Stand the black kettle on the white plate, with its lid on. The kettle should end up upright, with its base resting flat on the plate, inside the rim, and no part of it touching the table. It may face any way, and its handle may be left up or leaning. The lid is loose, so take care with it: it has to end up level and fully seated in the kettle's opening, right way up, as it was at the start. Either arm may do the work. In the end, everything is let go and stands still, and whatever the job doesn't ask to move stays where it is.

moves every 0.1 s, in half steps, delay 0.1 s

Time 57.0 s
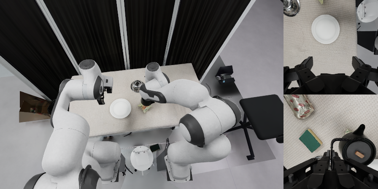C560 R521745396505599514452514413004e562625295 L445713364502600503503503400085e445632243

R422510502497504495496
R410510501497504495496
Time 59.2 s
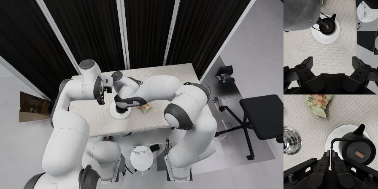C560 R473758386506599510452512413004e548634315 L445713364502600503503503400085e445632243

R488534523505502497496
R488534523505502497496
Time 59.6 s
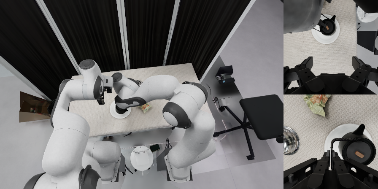C560 R473760386505599510452512413004e547635317 L445713364502600503503503400085e445632243

R489530520504504495496
R489524520
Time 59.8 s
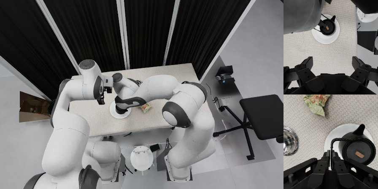C560 R473762386506599510451512413004e547636317 L445713364502600503503503400085e445632243

R489520520
R490516522
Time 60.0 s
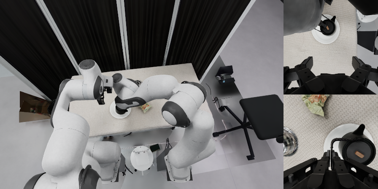C560 R473762386506599510451512413004e547636318 L445713364502600503503503400085e445632243

R490516522
R490516522
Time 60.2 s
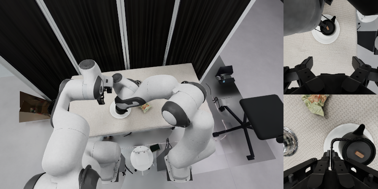C560 R473762387506599511451512414004e546636318 L445713364502600503503503400085e445632243

R490516518
R493514511
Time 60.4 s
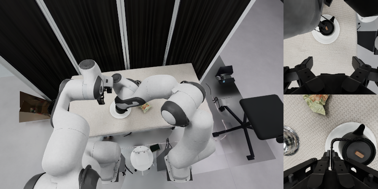C560 R472763388507599512451514414004e546637319 L445713364502600503503503400085e445632243

R497508506
hold
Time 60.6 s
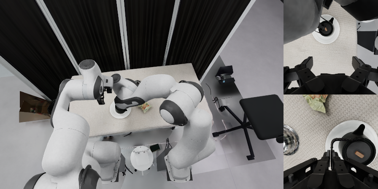C560 R471765389507599512451514414004e545638320 L445713364502600503503503400085e445632243

R503496501
R503492498
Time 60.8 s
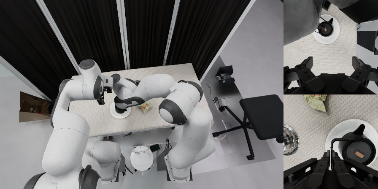C560 R471765389507599512451514414004e545639321 L445713364502600503503503400085e445632243

R504492495
R504494495
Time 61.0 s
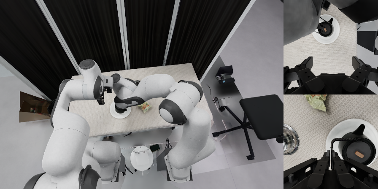C560 R471765389507599512451514414004e545639321 L445713364502600503503503400085e445632243

R506494494
R506494494
R506494494
R504494495
R504494495
R504496495
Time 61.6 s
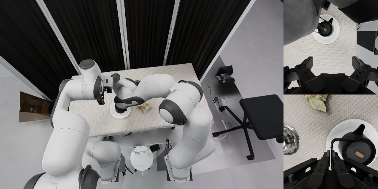C560 R471764389508599512451514414004e545638320 L445713364502600503503503400085e445632243

R504500495
R504502495
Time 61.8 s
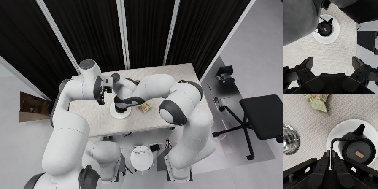C560 R472764389508599512451515414004e545638320 L445713364502600503503503400085e445632243

R502502496
hold
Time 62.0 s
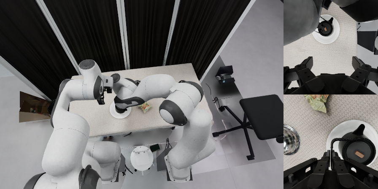C560 R472764389508599512451515414004e545638320 L445713364502600503503503400085e445632243

hold
hold
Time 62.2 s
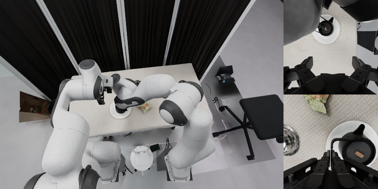C560 R472764389508599512451515414004e545638320 L445713364502600503503503400085e445632243

hold
R492510507
R488518512
R488522514
R488530514
R486534515
R486538515
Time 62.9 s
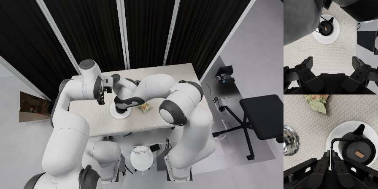C560 R472765388508599512451515414004e545638320 L445713364502600503503503400085e445632243

R486538515
R487538517
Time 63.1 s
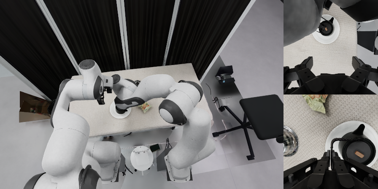C560 R472767388508599512451514414004e544639321 L445713364502600503503503400085e445632243

R487538517
R487534517
